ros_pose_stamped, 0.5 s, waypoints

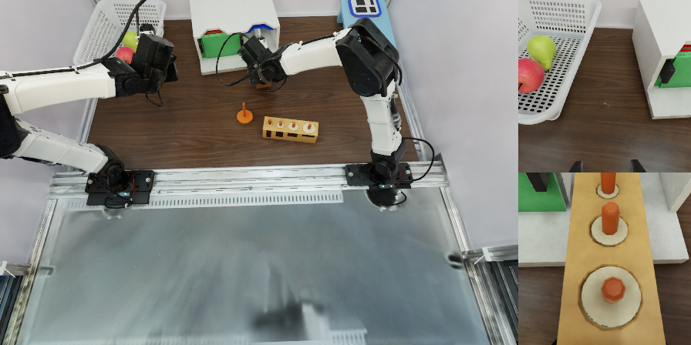R 386 -50 53, 70 6 -71, 12 -99 3, 52. L 317 255 171, 85 12 -51, 13 -99 -2, 30. Camera -291 -23 746, 39 -1 -92, -3 -100 0
right_pose: {position: {x: 0.3862, y: -0.0503, z: 0.0534}, orientation: {x: -0.924, y: -0.060, z: -0.377, w: 0.010}}
right_gripper: {position: 0.0521}
left_pose: {position: {x: 0.3172, y: 0.2554, z: 0.1711}, orientation: {x: -0.867, y: -0.054, z: -0.493, w: 0.040}}
left_gripper: {position: 0.0296}

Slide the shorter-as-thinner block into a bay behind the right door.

right_pose: {position: {x: 0.4034, y: -0.0431, z: 0.0487}, orientation: {x: -0.923, y: -0.071, z: -0.378, w: 0.021}}
right_gripper: {position: 0.0114}
left_pose: {position: {x: 0.3173, y: 0.2556, z: 0.1714}, orientation: {x: -0.867, y: -0.055, z: -0.494, w: 0.041}}
left_gripper: {position: 0.0304}
